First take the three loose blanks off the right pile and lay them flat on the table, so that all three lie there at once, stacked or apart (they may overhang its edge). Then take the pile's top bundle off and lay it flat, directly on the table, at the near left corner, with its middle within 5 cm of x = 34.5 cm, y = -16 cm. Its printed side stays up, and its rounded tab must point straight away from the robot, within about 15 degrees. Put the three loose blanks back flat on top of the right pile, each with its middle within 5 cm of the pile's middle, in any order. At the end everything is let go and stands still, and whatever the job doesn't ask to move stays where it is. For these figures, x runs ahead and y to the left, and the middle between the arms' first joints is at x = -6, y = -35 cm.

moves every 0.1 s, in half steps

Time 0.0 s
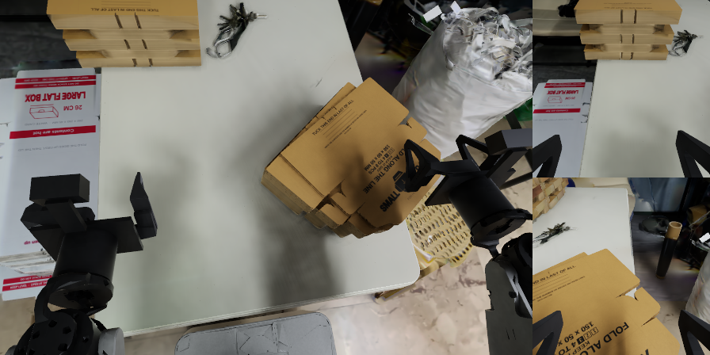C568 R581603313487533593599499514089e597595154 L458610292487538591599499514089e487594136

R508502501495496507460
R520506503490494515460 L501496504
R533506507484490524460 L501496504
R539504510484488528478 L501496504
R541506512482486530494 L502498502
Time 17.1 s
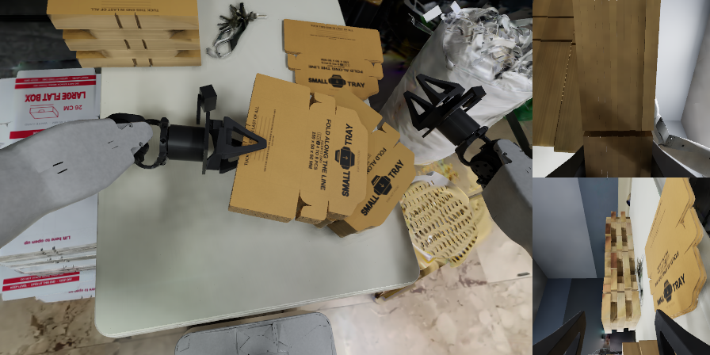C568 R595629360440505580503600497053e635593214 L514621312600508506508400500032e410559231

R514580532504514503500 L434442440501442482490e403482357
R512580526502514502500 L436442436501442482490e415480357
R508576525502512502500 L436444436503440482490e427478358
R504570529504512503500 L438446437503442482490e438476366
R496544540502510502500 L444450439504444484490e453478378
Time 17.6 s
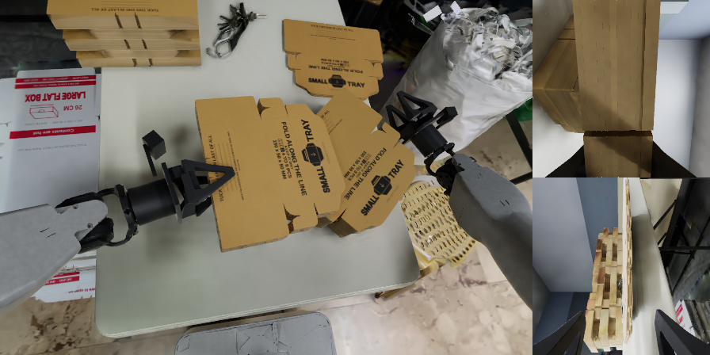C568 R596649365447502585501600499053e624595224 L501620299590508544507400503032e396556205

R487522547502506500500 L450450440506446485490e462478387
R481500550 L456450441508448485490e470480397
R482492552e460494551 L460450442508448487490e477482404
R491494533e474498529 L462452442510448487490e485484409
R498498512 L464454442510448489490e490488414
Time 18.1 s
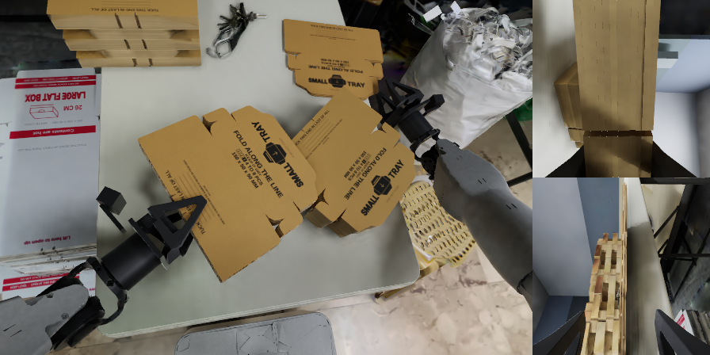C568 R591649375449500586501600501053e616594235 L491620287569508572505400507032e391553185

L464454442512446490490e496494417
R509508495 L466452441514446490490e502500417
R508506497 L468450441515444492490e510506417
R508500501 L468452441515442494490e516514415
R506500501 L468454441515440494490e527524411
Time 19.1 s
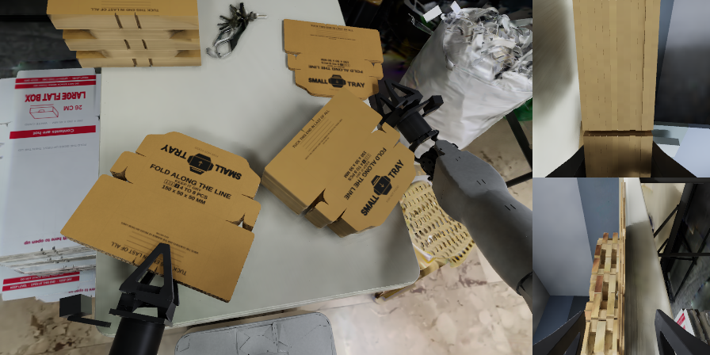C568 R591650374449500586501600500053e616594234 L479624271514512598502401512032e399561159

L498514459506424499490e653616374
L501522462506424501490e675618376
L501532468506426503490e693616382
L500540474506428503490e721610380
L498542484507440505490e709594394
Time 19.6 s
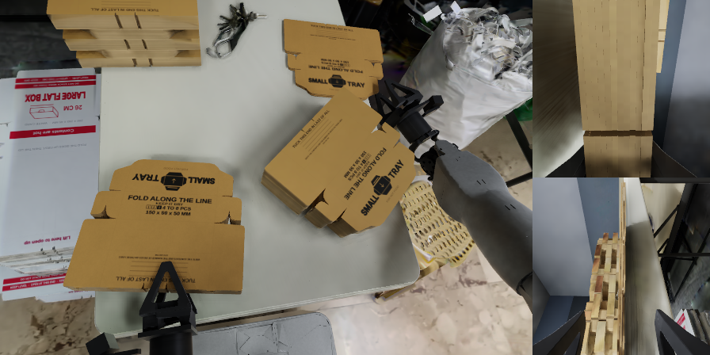C568 R591650374449500586501600500053e616594234 L480633266482517597496401517032e420576144

L499544490511452506490e697578407
L499538492511464506490e677562418
L499532492511474506490e655546431
L503514494511482506490e614530450
L503500496510488503490e575518468
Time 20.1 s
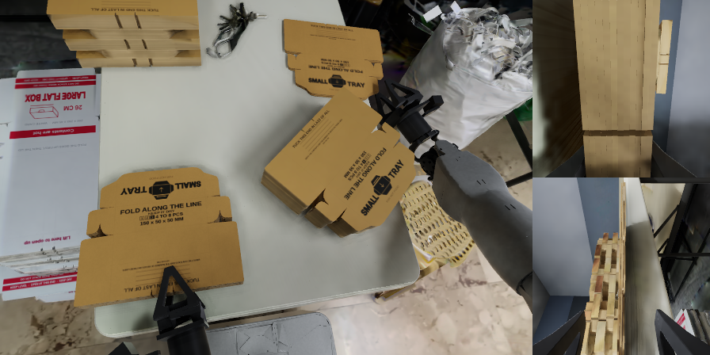C568 R591650374449500586501600500053e616594234 L480640265466514593495401513032e442584133

L502490498508494503490
L500486502506500503490
L497486504506500503490
L497486504506500503490
L497486504506500503490
L497486504506500503490
R497500506500500500480 L497488504500500502531
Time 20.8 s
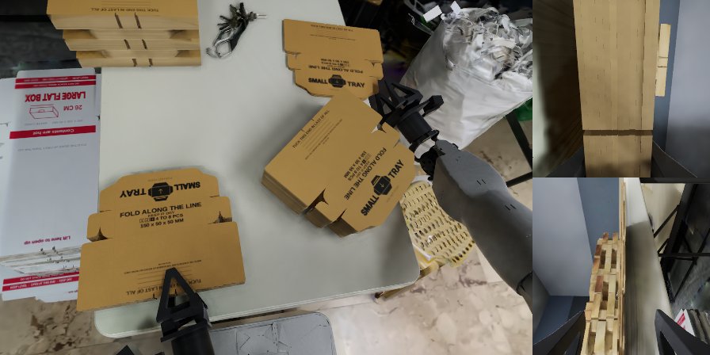C568 R591650374449500586501600500048e615594235 L480641264465513593495401513033e446585131

R494500511500500500480 L497488504496500499531
R490500517498500500489 L497492506488500496528e515496482
R484496524 L501500506481500491508e523496479
R478494525 L501502504473498488500
R476496525 L510506503468500483500
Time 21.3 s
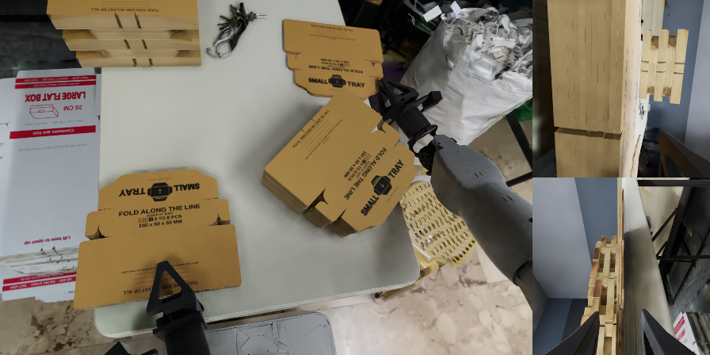C568 R591650378450501586501600499032e614593239 L478640265464529589491404527063e447584129

R479498521 L510504497470506486500e495492489
R481498521 L510504489473508488500e507488477
R481498521 L517502468487512494500
R481498521 L534512446491520495500
R481496521 L535514438494526497500e498458441
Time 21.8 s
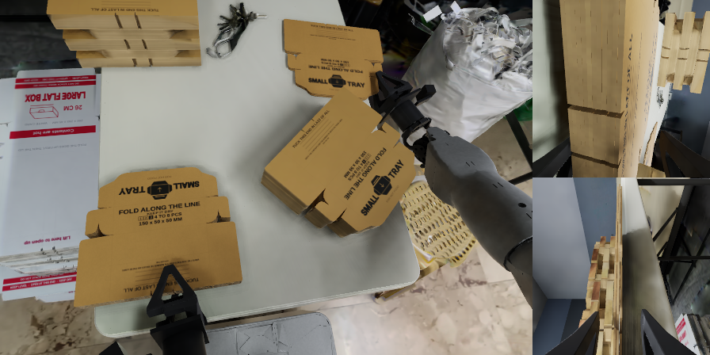C568 R588650383450501586501600499032e610591244 L481639261476541588490409539064e442579125

R481496521 L525510435494526497500e501454437
R486496514 L516480434494524497500
R489498507 L514450433492526497500
R492500501 L498458443490522499500
R494502499 L488476454490518501500
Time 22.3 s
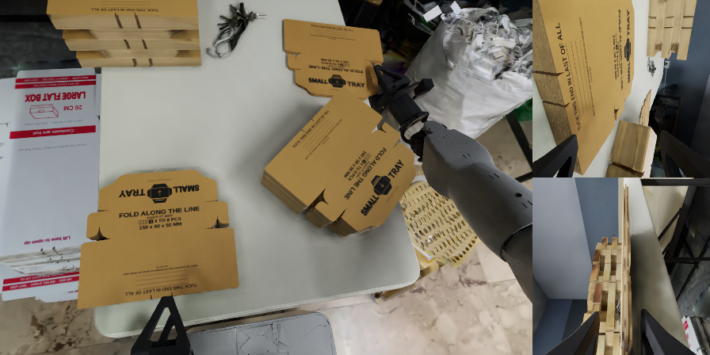C568 R587649386450501586501600500032e608590247 L482627251492538592498407538064e433566116

R492502499 L503502466488510496500
R494502499 L508522473486504496500
R494502499 L507528481486500496500
R496500499 L507528483488500496500
L504526484488500496500
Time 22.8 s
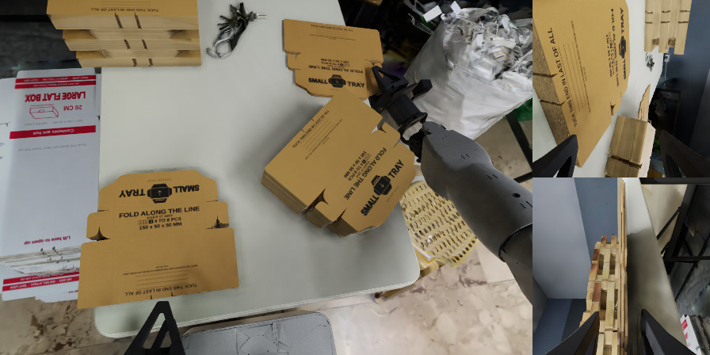C568 R586650385449501586501600499032e608590247 L482625249495538592500408538064e428562115

L504528484488500498500
L504520488492500499500
L501510494
L498506498
L501506496
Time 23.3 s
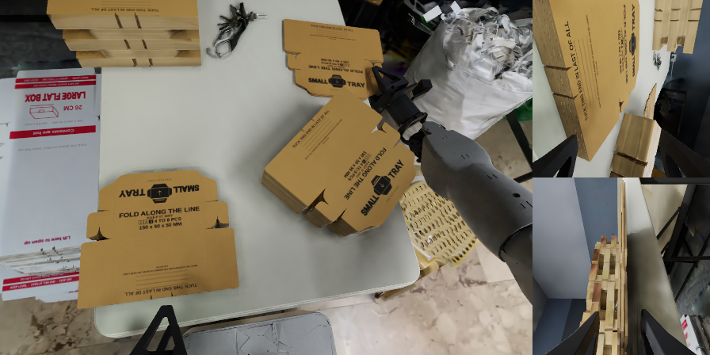C568 R586650385449501586501600499032e608590247 L483627248496541591499409541064e428562115

hold
hold
hold
hold
R500500500500500500469
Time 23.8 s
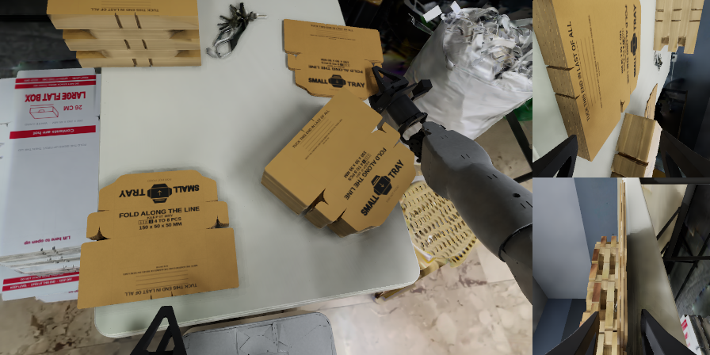C568 R586650385449501586501600499025e608590247 L483627248496542591499409542064e429562115

R500500500500500500469
R500500500500500500482
R500500500500500500495
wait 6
R500474498
R501446496500498500496
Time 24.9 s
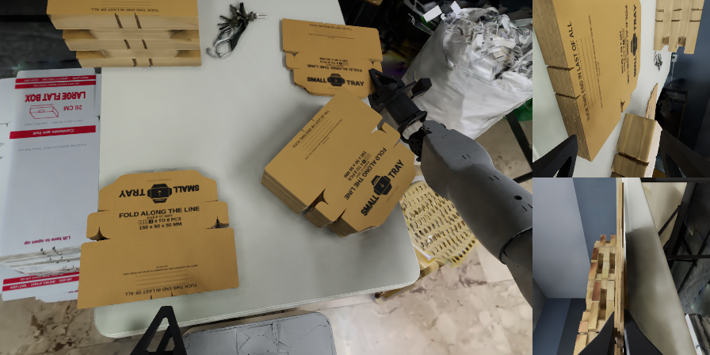C568 R584647385449502586501600498005e610591245 L483627248496542591499409542064e429562115

R501408492
R511388492504496501496
R507378479504492501496
R501386466502486500496e539512441
R499414437502474500496e549506442
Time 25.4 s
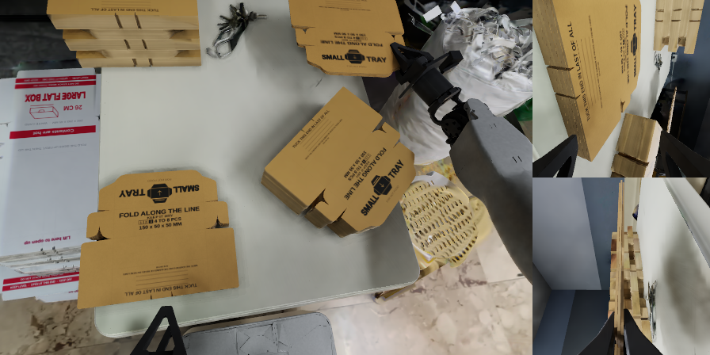C568 R585621381442501582501600499005e620594231 L483627248496542591499409542064e429562115

R498446413502466500496
R503488397500462498496
R509508396498462498496
R506508400498462498496
R504500404500460498496e596456479
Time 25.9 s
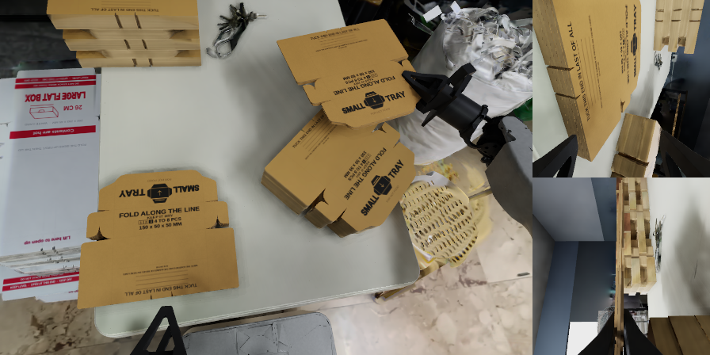C568 R584619356419501559500600499005e635591220 L483627248496542591499409542064e429562115

R505500406502462498496e602444490
R510498400502458498496e602438496
R516514399500458498496e587442500
R518536404501460496496
R514544431499470496496
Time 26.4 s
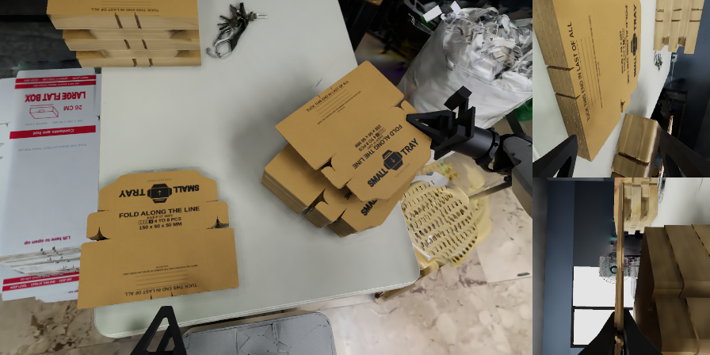C568 R584623332404501529501600500005e653580219 L483627248496542591499409542064e429562115

R510538457498482498496
R503520478502488500496e528468528
R502510486502492500496e532464531
R510506497501494494496
R510504501
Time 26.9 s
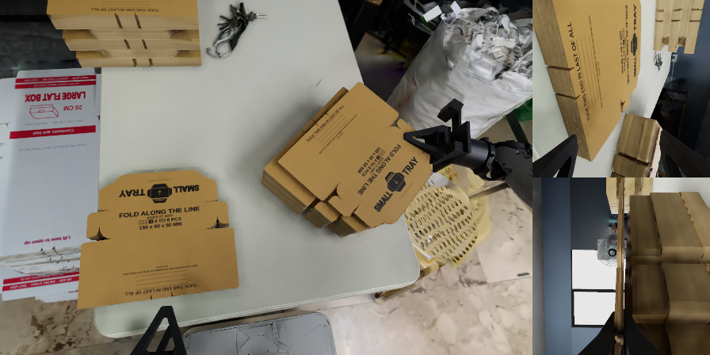C568 R584627327402500520501600501005e658575223 L483627248496542591499409542064e429562115

R502506498
hold
hold
hold
R500504500500500500534
R500506500500500500534
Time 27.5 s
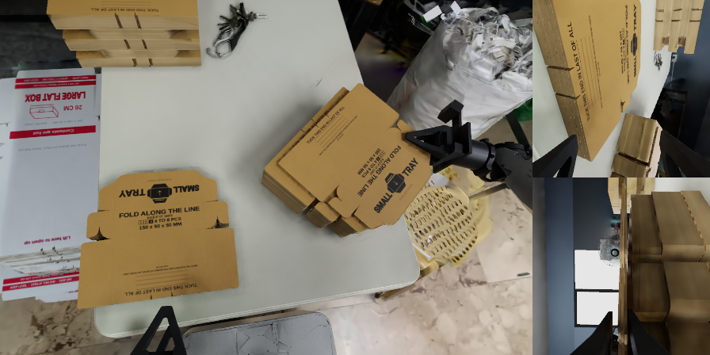C568 R585627327402499520499600500011e658575223 L483627248496542591499409542064e429562115

R500508500500500498526e508488511
R499524496499500490507e509488509
R503518490499498494500
R507504493
R515502494e521476511
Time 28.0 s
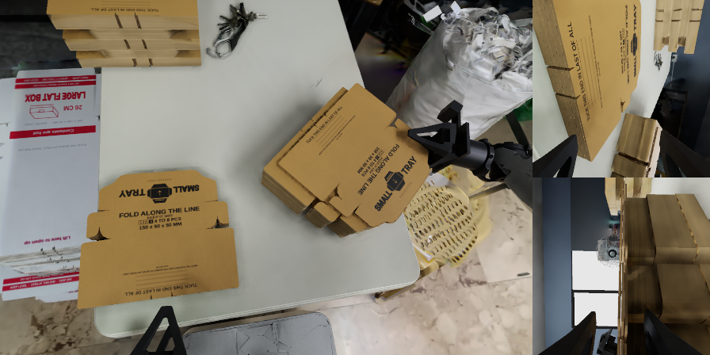C568 R585628328402499521499600501037e659573225 L483627248496542591499409542064e429562115

R521502491e526468514
R542502488
R555496494
R572496492
R585500488500502498500e536458501
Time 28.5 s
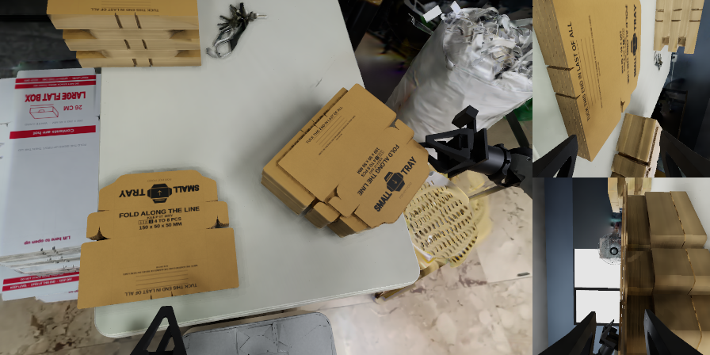C568 R595628324402499520499600500037e665567226 L483627248496542591499409542064e429562115

R587484484498504498500e549444495
R586462490501506496500
R570440502504506499500
R551446497502504498500
R525470493
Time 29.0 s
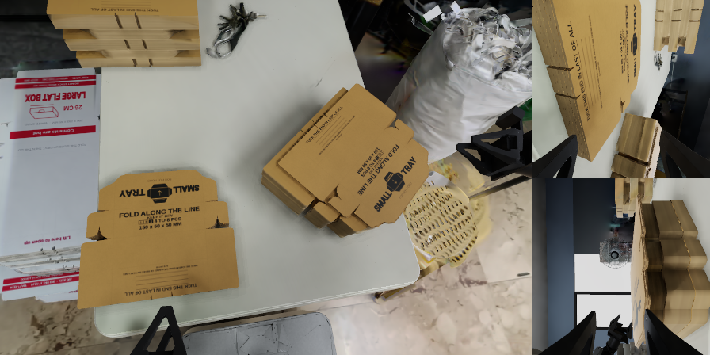C568 R611619323403500524500600500037e674555224 L483627248496542591499409542064e429562115

R507490493e512480500
R499504494
hold
R501488508
R501490508
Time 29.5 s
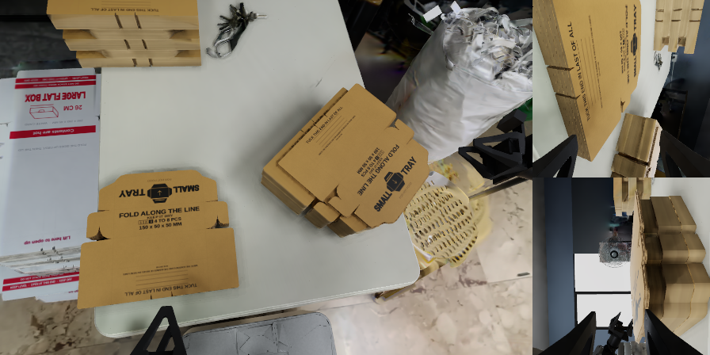C568 R611620321403501523501600499037e676554223 L483627248496542591499409542064e429562115

hold
hold
hold
hold
hold
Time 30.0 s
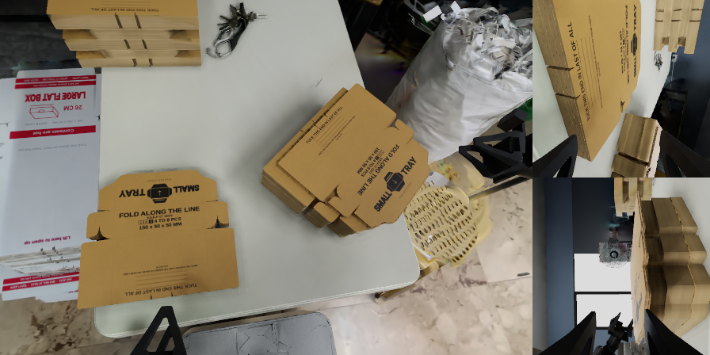C568 R611620321403501523501600499037e676554224 L483627248496542591499409542064e429562115

hold
hold
hold
hold
hold
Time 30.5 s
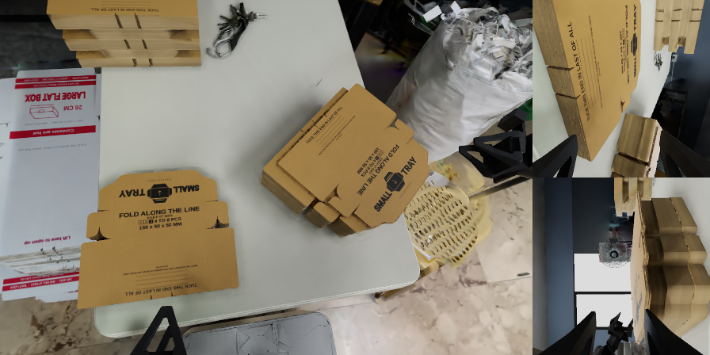C568 R612620321403501523501600499037e676554224 L483627248496542591499409542064e429562115

hold
hold
hold
hold
hold
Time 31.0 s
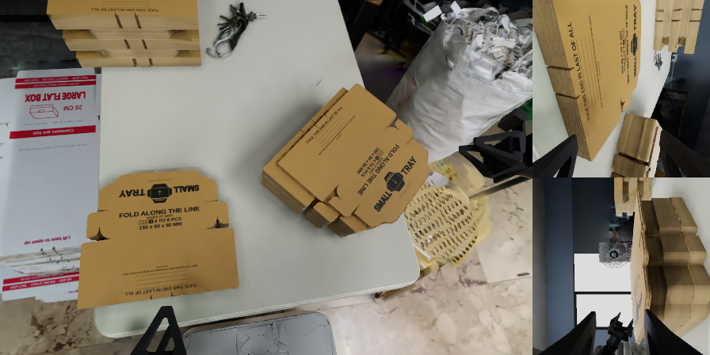C568 R612620321403501523501600499037e676554224 L483627248496542591499409542064e429562115

done
